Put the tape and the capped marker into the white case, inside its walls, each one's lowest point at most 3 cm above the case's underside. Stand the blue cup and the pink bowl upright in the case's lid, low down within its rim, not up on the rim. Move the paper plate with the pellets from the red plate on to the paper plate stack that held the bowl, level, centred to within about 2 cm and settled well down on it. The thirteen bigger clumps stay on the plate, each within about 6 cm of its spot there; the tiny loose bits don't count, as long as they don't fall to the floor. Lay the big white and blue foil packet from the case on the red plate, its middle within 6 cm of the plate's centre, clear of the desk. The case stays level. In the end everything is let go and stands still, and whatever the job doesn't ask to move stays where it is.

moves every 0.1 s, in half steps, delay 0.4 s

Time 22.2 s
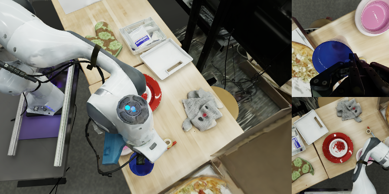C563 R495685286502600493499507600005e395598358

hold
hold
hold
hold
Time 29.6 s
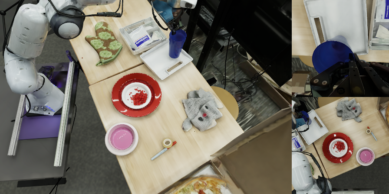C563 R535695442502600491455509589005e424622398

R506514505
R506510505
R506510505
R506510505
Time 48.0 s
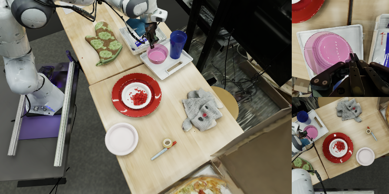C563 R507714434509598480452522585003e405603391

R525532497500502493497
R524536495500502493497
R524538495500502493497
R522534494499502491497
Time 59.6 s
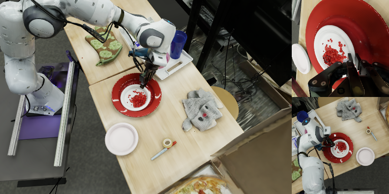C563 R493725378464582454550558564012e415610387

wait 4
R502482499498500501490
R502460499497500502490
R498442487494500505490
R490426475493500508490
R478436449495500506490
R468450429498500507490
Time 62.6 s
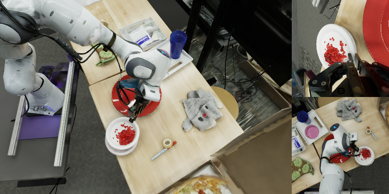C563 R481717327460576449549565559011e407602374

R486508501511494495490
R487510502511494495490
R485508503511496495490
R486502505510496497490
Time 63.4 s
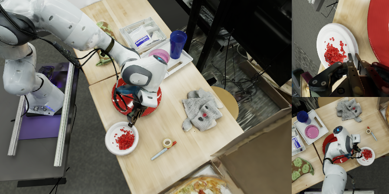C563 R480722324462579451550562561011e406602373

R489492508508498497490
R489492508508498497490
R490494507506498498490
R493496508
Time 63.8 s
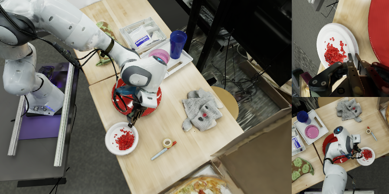C563 R480722324463579451549562561011e406602372

R496500508
R500502507
R502504503
R503504500
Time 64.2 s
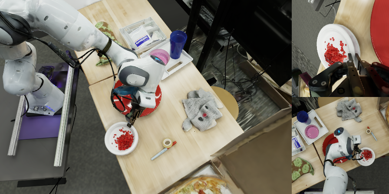C563 R479721324464580452549560563011e404600372

R503504498
R503504498
R503504498
R503504498
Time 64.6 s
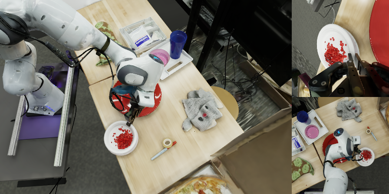C563 R478721325464581453549559564011e403600372

R503504498
R503504498
R504504499
R506502498
R506500498
R504500499
hold
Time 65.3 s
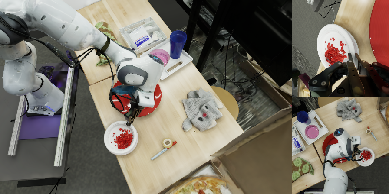C563 R478721325464581453549559564011e403600372

hold
hold
hold
hold
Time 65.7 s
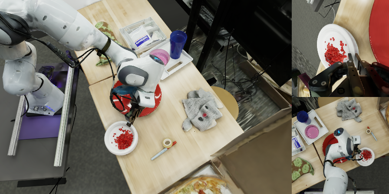C563 R479721325464581453549559564011e404600372

hold
hold
R503496508500502500514
R509492516500502500510
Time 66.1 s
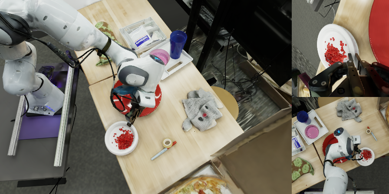C563 R479721325464581453549559564011e404600372

R515480521500500500511
R516468525
R521444522498500501500
R525424517501502502500
R542436497507508490509
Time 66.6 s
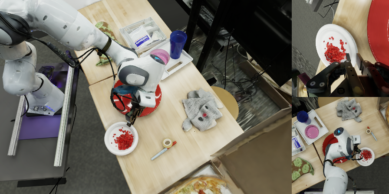C563 R480721326465581454550558564021e404600372

R557456476514512478509
R546476469514510478506
R554494456516510474507
R563504451517510473508
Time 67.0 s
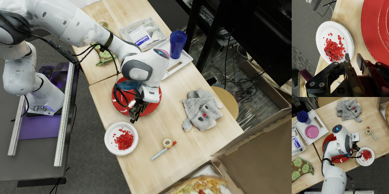C563 R486714328467583455552556564025e404600372

R564508456516510474505
R573512451516510471507
R581514451516512471507
R576516455514510472500
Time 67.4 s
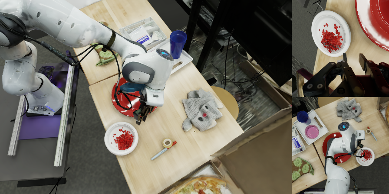C563 R494711323476590464564543564039e404600370

R575514453513510473507
R571514455511508475507
R565512460511508477505
R557512466510506480500
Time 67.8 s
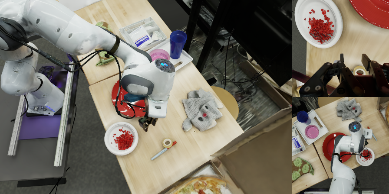C563 R503712318486595472573529563046e406602367

R539510479506502488500
R533508484505502489505
R531508488506500491505
R529506489506500491500
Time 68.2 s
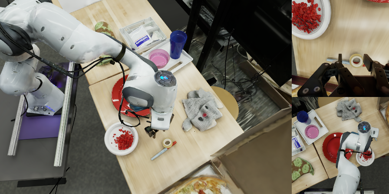C563 R514714311499598480580513559053e410605364

R526506488504500492500
R525506487504500492500
R523506488504500492500
R523506488504500492500
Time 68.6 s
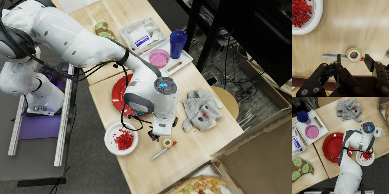C563 R518714308504598483581507558058e412606362

R520506490502500493500
R515506494
R510506497
R507506500
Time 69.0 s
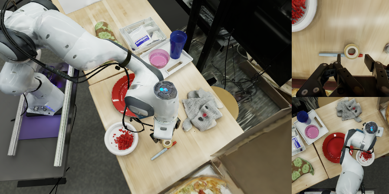C563 R520715307507599485583502556058e413607361

R506504501
R504504499
R503502498
hold
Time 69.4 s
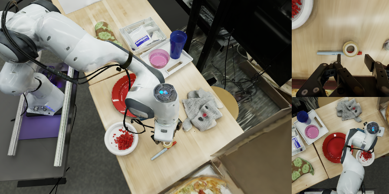C563 R522715306509599486583501556058e414608361

hold
hold
hold
hold
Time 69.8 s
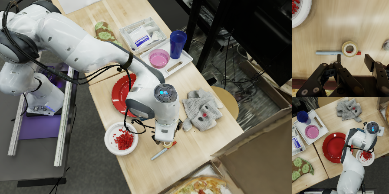C563 R522715306509599486582500557058e414608361

R498508501
R500516500
R500530500
R500542500
R499550498
R497554500
R496550501
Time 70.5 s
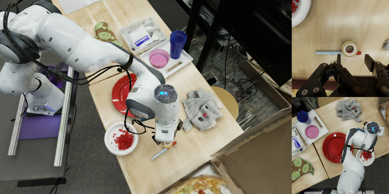C563 R523717306509599486582500557058e415609360

R494546502
R492534503
R492524503
R492514503
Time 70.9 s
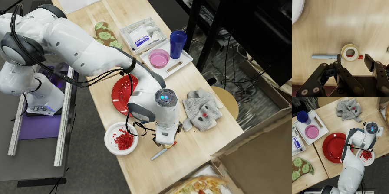C563 R523724305509599486582501557058e418611360

R491508504
R491504504
R491502504
R491502504
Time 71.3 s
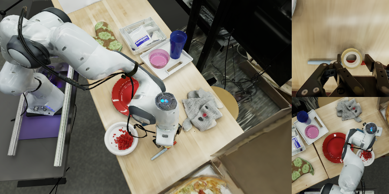C563 R524729305509598485582501557058e420613359

R491502504
R491500504500500500460
R492498503500500500460
R492496503500500500460
R494496505500500500460
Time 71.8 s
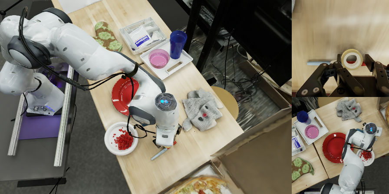C563 R523729305509598485582501557058e420614359

R495494504500500500460
R495494504500500500460
R497496502
R498496501
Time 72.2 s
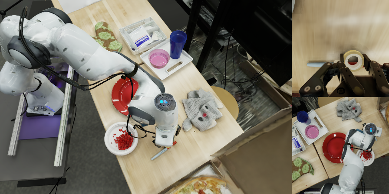C563 R523730305509598485582501557046e420613359

hold
hold
R502474499
R502448499
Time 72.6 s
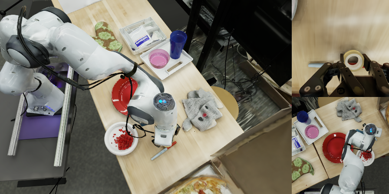C563 R522729306509599486583500556046e419613359

R502416499
R497394500
R493416500
R492446496499500506490
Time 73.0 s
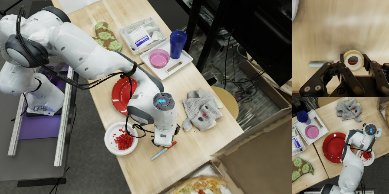C563 R523728306510598486583500556046e418612360

R491478494499500508490
R491500491497500510490
R493508490497500510490
R495506489496500508490
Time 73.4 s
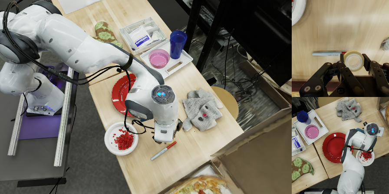C563 R524714307513598487582497557046e414608360

R500506490498500507490
R504504492
R508502494
R508500494
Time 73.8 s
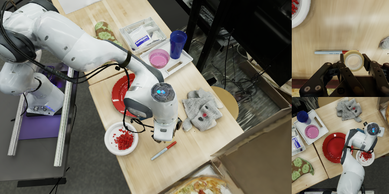C563 R522714307511598487582498557046e413607361

R506500498
hold
hold
hold
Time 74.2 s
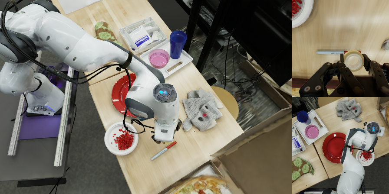C563 R522714306509599486582501557046e414608361

hold
hold
hold
hold
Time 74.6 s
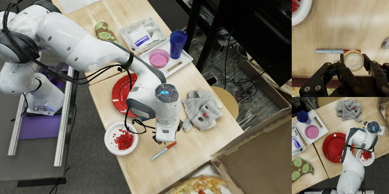C563 R523714305509599486582501557046e414608361

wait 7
R496496528500496500490
R494494556501492502490
R491492583501490502490
R489488600503488500490
R483486606504486502490
R482488580503490500490
R480488579503490500490
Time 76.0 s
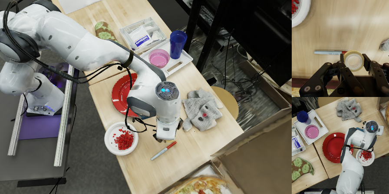C563 R523714309509599486581501558046e414608362

R480490579501490502490
R482490590502488503490
R484490576503490500490
R484488581503488500490
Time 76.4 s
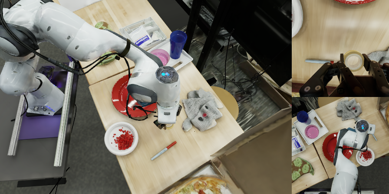C563 R523713324509599487577501564046e411605366

R483488582503488500490
R483488589502488503490
R483490575501490502490
R485490578501490502490
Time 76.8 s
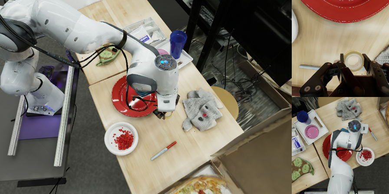C563 R522712336508599488573502568046e408603369

R484490581501488502490
R483488589504488502490
R487490574504490502490
R487488577503490500490
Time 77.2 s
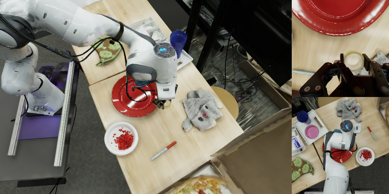C563 R521711349508599489569502572046e406602371

R486488579501488502490
R485488588501488502490
R487490574501490502490
R487490577501490502490
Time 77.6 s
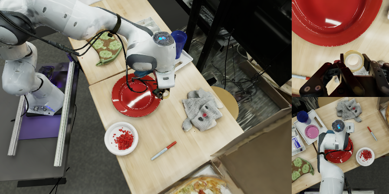C563 R520710359507599491566502575046e404601373

R488490578502488503490
R486488587502488503490
R490490571503490500490
R493488575503490500490
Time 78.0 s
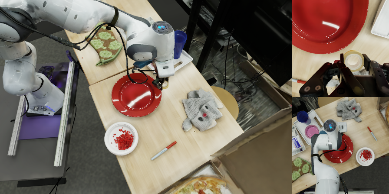C563 R519709373507599492561502579046e403600376

R495486578503488500490
R495486588502488503490
R497486574502490503490
R498486578502490503490
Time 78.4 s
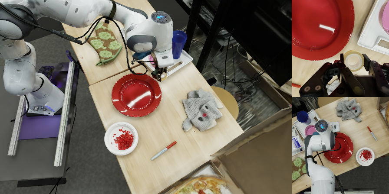C563 R518708385506600493556502583046e402600378

R502488580501490502490
R502490590504488502490
R504494576503490500490
R506496580502490503490
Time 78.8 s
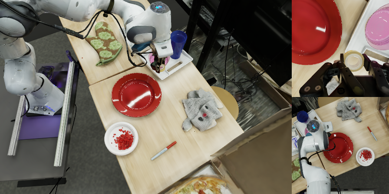C563 R516707396505600494551503586046e402600380

R508498583502490503490
R508498593502488503490
R510500579502490503490
R511502583502490503490
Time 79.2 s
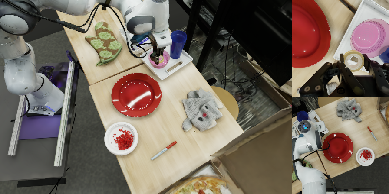C563 R515704409505600495546502589046e402600382

R511502586502490503490
R512502595504488505490
R512504581502490503490
R512506585504490502490
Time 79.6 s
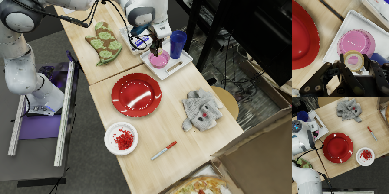C563 R514703419504600496541502591046e402601385

R512508588505490504490
R509508597504488505490
R511508583504490505490
R512510588504490505490
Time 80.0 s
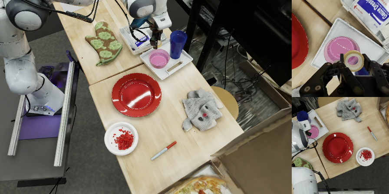C563 R513703432503600496535502594046e405603388

R512514588505490504490
R512514588504490502490
R511514583504492502490
R512512561502496503490
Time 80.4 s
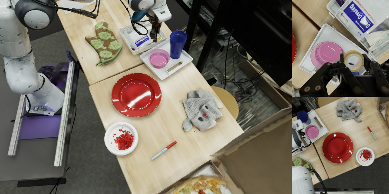C563 R512703443502600497530502595046e407605392

R514512549502496503490
R515512541
R514512539502496503490
R513512538502496503490
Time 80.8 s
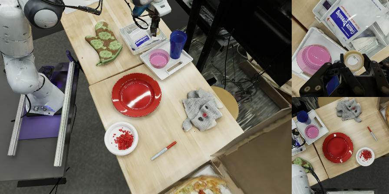C563 R511704455502600498525501597046e410608396

R511512536
R510510535503496500490
R511510532503496500490
R511510532
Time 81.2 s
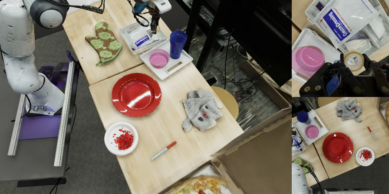C563 R512705459501600498524501597046e412610397

R511510529501496502490
R511508522
R512508516
R512508513
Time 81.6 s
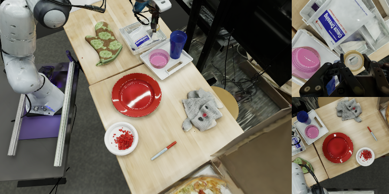C563 R511706463501600499522501598046e413611399

R513506511
R511506509
R509506509
R506506505
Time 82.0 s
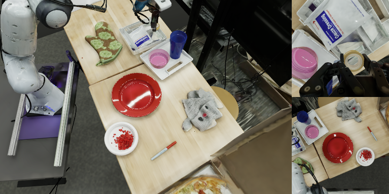C563 R511706464500600499521501598046e413612400

R504504502
hold
hold
R499496498
